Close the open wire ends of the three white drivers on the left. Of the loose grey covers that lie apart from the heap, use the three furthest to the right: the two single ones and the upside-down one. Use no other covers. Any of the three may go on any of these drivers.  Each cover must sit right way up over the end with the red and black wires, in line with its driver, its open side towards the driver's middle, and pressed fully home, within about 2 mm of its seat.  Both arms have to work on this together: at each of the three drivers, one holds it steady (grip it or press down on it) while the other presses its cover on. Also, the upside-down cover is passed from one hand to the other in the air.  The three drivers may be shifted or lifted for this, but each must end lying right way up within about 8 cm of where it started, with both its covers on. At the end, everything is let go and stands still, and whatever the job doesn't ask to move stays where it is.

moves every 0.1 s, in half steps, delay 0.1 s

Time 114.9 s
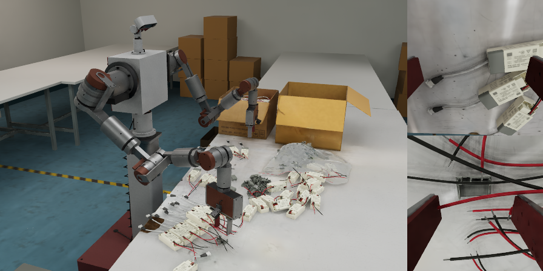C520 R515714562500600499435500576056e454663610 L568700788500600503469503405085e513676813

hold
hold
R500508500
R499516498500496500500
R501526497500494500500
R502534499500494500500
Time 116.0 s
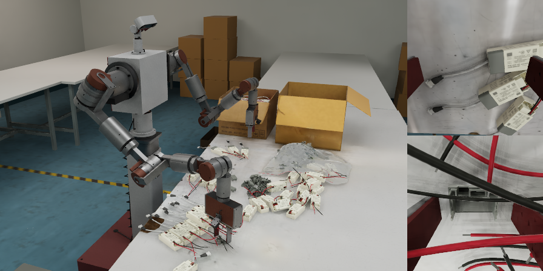C520 R515724562500600499432500573056e451665610 L568700788500600503469503405085e513676813

R500502500500500500460
R500500500500500500463
R500500500500500500463
R500500500500500500463
hold
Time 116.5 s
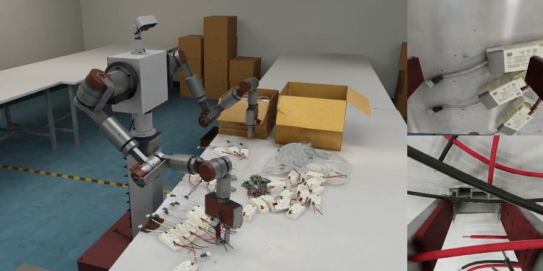C520 R515724562500600499432500573038e452665610 L568700788500600503469503405085e513676813

hold
R501490502 L501496491500500500474
R501480504 L501490480500500500474
R502458518501494502490 L499482462500500500491
R505436532499488503490 L497478446
R509434548494466502490 L495478434
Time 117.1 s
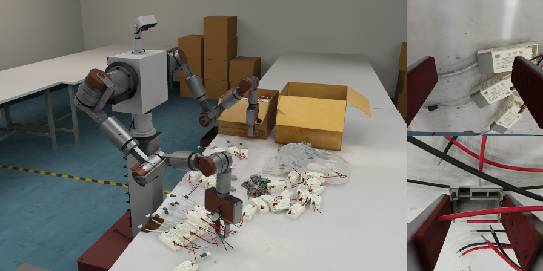C520 R515715565499600499429499570038e452665611 L568696780500600503469503405060e515674807

R511438560491446503490 L492480426
R511454558485430506490 L487482424501498502500
R510468550483418506490 L484484423501496504500
R508478544482416504490 L483486425500486513500e513470444
R508482540481414501490 L481486426503476520500e519460442
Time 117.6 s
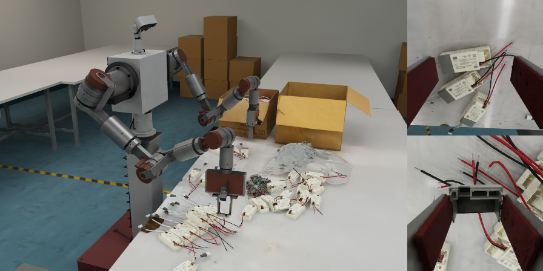C520 R518703579500599484400501506038e451668616 L564692760495600504476502403060e517668791

R506486538482414498490 L481486430504468528500
R506486540483414495490 L480488433502460533500
R506486540484414491490 L480488435498458535500
R507486542484414487490 L480486435496458536500e525450469
R508488544486414484490 L480488435492458537500e525458487
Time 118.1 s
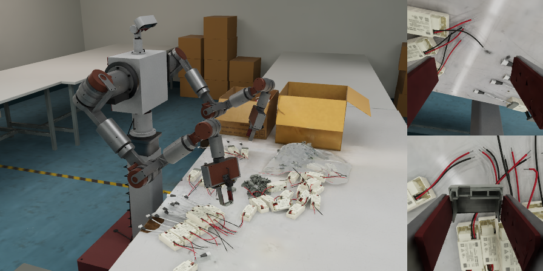C520 R521699590521595478425501434038e441676614 L559690744467594499509502400060e520657776

R508488546487414483490 L482488439490458536500
R507488548491416482490 L482488439487458535500
R507486548496416478490 L481490437484458532500
R509486552500416477490 L479490437481456530500e489516504
R507486555504416475490 L477492438478456532500e481532511
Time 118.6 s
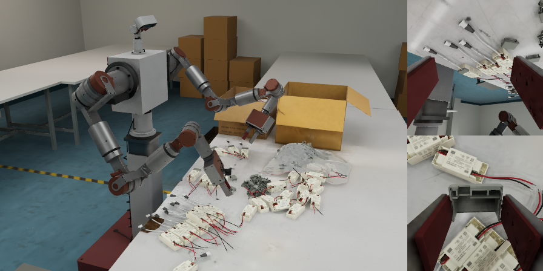C520 R524695606552585505510501400038e425683604 L553686724443575465553501415060e520652771

R508484561510416475490 L479494442474458529500
R509484565514418476490 L478494440475458526500
R511482575521420475490 L475494439473456525500
R511478583525420476490 L475494439470456522500e419564494
R514476595534426477490 L472494442468456518500e408576510
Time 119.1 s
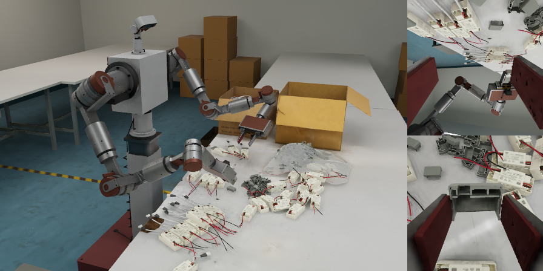C520 R526691625544567559580501439038e425680599 L548684708451546426584500445059e504664770

R515474605542432480490 L470496447466458517500
R517474615545446483490 L464498449467460514500
R519474621548460486490 L457498454470460511500e375586559
R518480623551474488490 L458500460477470508500e396564553
R520482623550488492490 L462504465483482506500
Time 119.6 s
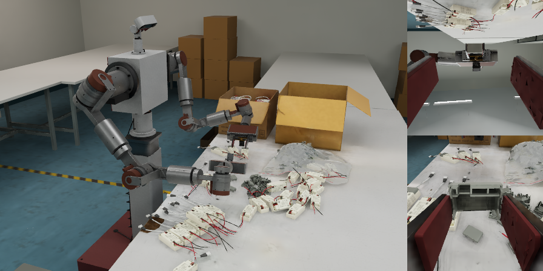C520 R530686653518531593598501481038e440675608 L540682695478519404597499477059e480682777

R519490615541496496490 L476502464491490503500
R517494605533500496490 L487502464e491512521
R511498575520502497490 L495500474e507512531
R507500547510502498490 L497502486
R503500520 L497502492
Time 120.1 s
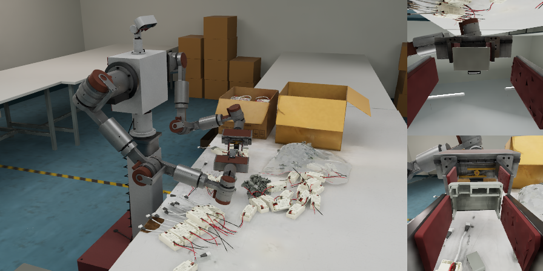C520 R535684680516501599599502484038e444676625 L536682687484513402599500484059e471688783

R502500506 Le504504511
Le505504513
hold
hold
hold
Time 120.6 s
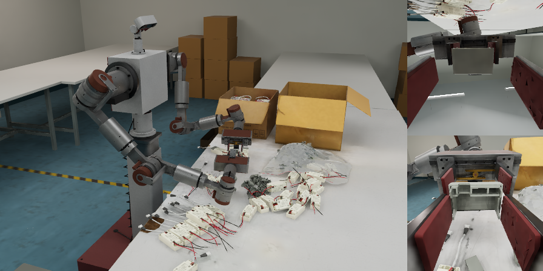C520 R535685680517500599599502483038e444676626 L536682686484513402599500484059e472688785

L499502496
L497506491496500501500
L496504484e510510533
L497500480496500501500e517512541
L497502486
L500500489
L500500494500500500460e520508537
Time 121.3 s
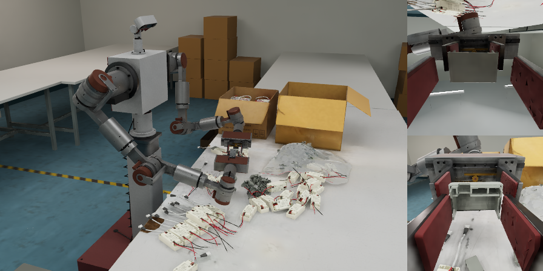C520 R535685680517500599599502483038e444676626 L535683682484510402599501484059e474689789

L499500498500500500460e526510554
L500504504502500499461
L501502502500500500462
L500500500500500500462
L500500500500500500462
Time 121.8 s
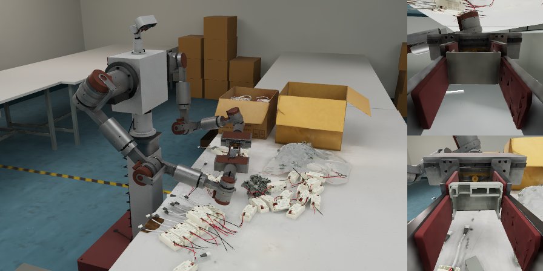C520 R535685681517500599599502483038e444676626 L535682681484510402599501484039e478690796

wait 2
R498500501500500500516
R500500500500500500516
R499500492500500500510 L509502514e529502545
R496500482 L520502527503500501490e541502559
R494498472 L530512557520502501490
R494500462 L532516582530506502490
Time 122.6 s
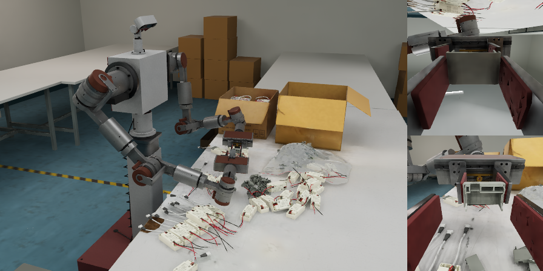C520 R534684679517500599599502483055e444676625 L537683686483514402599502484039e484690803

R496500467 L527522601553510493490
R496500478 L517528611573512490490
R498500490 L512528613582502487490
L507528611586492485490
L504526603584476490490e548468457
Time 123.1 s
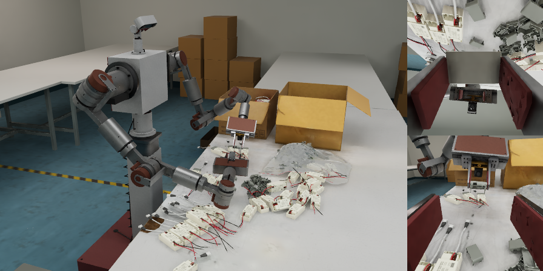C520 R533684672517500599599502483055e444675622 L541692717483575436598510486039e503681811

L502522597581460494490e480500371
L492518584572450499490
L487516575566440506490
L483518570559434515490e419482349
L482516566551432517490e437472380
